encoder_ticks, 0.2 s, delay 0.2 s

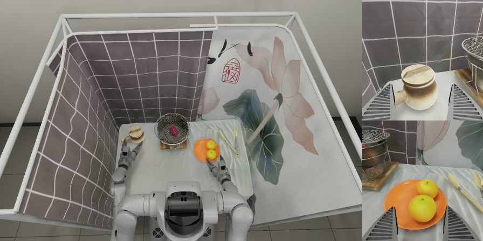R joints -105 4 10 -139 -7 -25 22, 365 -235 91, 82 14 -55, 17 -98 1, 96. L joints 87 11 -20 -126 -9 23 -19, 491 331 145, 91 -12 -39, -16 -98 -7, 112. Camera -129 17 1517, 49 -2 -87, -3 -100 0
854,2094,2159,466,1973,1764,2299,96,3043,2173,1822,614,1945,2309,1828,112

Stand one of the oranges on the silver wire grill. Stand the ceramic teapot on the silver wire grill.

851,2083,2159,468,1988,1764,2284,96,3023,2172,1812,619,1922,2350,1821,120
